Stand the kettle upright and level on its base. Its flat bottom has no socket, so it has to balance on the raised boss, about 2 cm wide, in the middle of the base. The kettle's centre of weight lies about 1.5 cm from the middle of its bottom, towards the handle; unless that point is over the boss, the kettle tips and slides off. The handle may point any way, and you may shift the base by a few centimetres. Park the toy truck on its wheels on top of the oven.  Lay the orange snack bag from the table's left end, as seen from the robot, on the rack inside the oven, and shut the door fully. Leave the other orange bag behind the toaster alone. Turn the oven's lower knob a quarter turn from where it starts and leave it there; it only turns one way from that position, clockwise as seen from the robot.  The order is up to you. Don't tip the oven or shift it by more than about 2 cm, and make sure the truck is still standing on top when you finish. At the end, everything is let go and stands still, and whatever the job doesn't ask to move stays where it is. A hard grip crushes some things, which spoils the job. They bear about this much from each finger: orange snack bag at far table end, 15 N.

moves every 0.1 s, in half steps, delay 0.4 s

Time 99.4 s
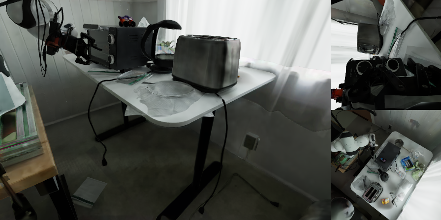C529 R428538444592532479466594496058e423426407

R497498503510494497500e511506495
R496498499506494498500
R497496497501494498500
R497496495501494498500
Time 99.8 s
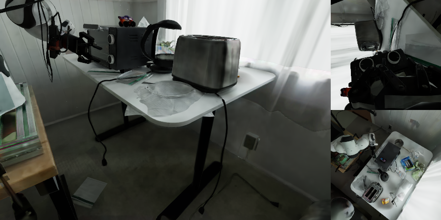C529 R427537448593533485468594512058e427430407

R497496495501494498500
R497496497
R499496496
hold
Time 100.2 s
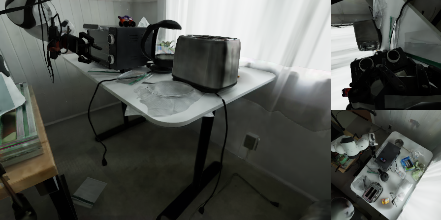C529 R427537449593533486468594514058e428431407

hold
hold
hold
hold
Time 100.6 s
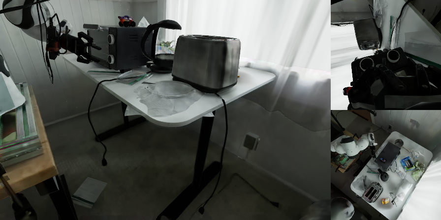C529 R426537448594533488469594513058e428431406

hold
hold
hold
hold
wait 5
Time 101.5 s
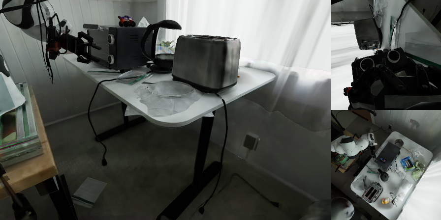C529 R427537448594533488469594514058e429431406

hold
R514508498
R532516496
R544520494498500501506
R549524491499500502506
R544524492
R536520495
R530516496
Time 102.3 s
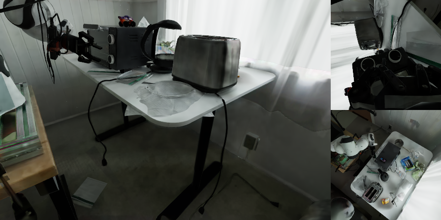C529 R429537448594532488470594515060e429430405

R524514498
R518512499
R518512499
R520512499
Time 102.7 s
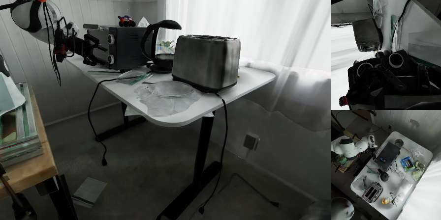C529 R435539447594532487470594516064e431430403

R522512498
R520512499
R515512500
R510510499
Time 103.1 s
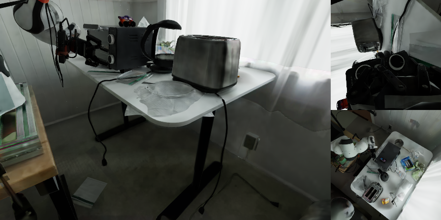C529 R437540446594532487470594516064e432430402

R506508500496496501460
R506508500496496501460
R506508500496498501460
R504508501497498503460
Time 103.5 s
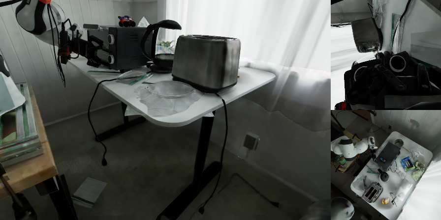C529 R439541446594532487470594515064e432430401

R506500500498500499461
R506500500498500499461
R506500500498500499461
R506500500
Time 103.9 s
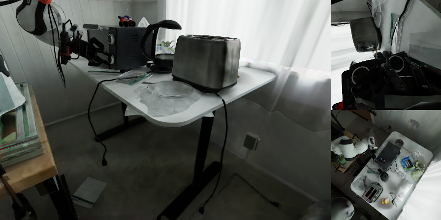C529 R439542446594533488468594515039e432430401

R506500500
R506500500
R506500500
R506500500
R506500500
R506500500
R506500500
R506500500
R506500500
R506500500
R506500500
R506502500509502510490
R506502498520504520490
R506504498531506529490
R506504498538508535490
R506504498541508537490
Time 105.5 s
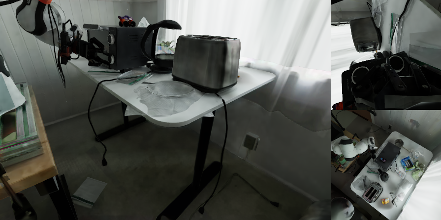C529 R439542446593534488468594515039e433429399

R506504498543510536490
R506504498542510534490
R506504498542512534490
R506504498542514534490
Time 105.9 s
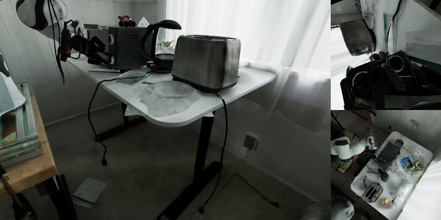C529 R439542446587549492455585529039e436425388

R504504499543514536490
R504504499545516538490
R504504499545518538490
R504504499546520539490
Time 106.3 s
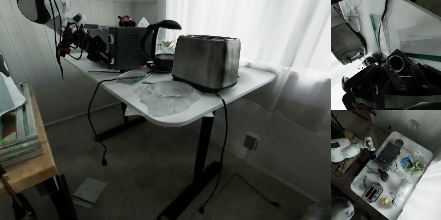C529 R439543446577564501443569544039e439422370

R504504499544520542490
R504504499544520542490
R504504499545520544490e505574356
R504504499545520544490e498576362
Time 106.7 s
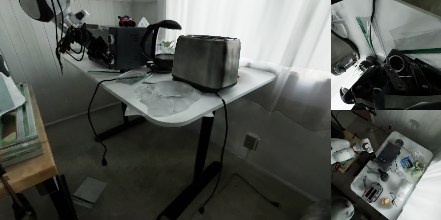C529 R438543447566574512434550556039e440423353

R502504499544520542490
R502504499542520542490
R502504499542522542490
R502504499542522542490
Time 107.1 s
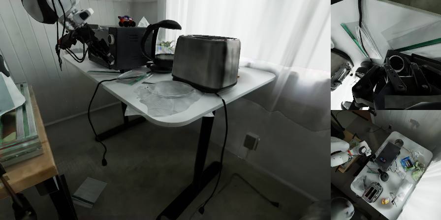C529 R438544447552581526429524566039e440429334

R502504501542522542490
R502504501541520543490e475590407
R502504501541520545490e472588419
R502504499530518533490
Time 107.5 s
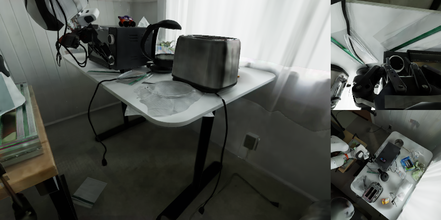C529 R438544447537583542430495571039e437439317

R504504499518516522490
R504504499508514514490
R504504499503514512490
R506504498503512510490
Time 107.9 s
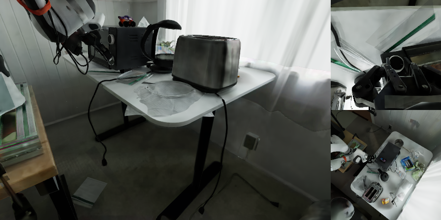C529 R437544448525580555435472571039e434446308

R506504498503512510490
R506504498503512510490
R506504498503512510490
R506504498503512510519
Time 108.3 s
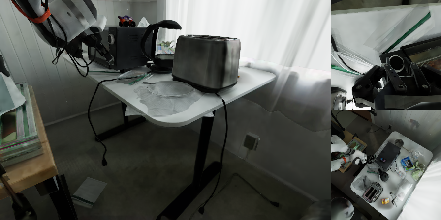C529 R437544448524579556436469570039e433449306

R506504498503512510519
R506504498503512510519
R509498502504512507511
R512490507503512505500
R512488507503508503500
R512490507502506501500
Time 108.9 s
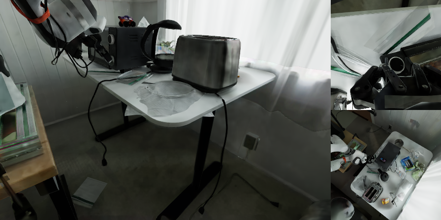C529 R436546447523580556437469571056e433450305

R512490507
R510494506
R507496502
hold
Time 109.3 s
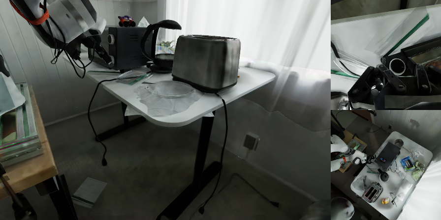C529 R437545447523580556440466573058e433450305

hold
R495486489
R490472478
R485460467
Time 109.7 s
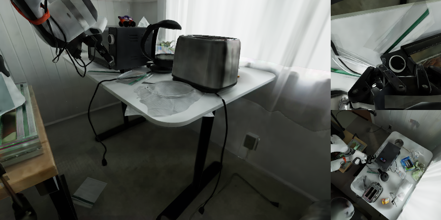C529 R438544448524579556441466573058e433451304

R477456454
R478470458e439432481
R480488466496494499500e457440495
R484502477496494499500
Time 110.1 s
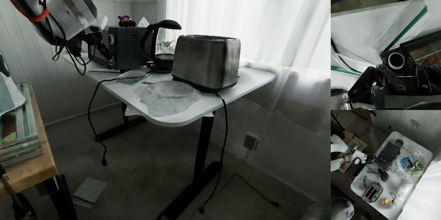C529 R438541447525579557443465574058e430450303

R486506485496492499500
R487506491498494499500
R490504492498494499500
R492504492498494499500
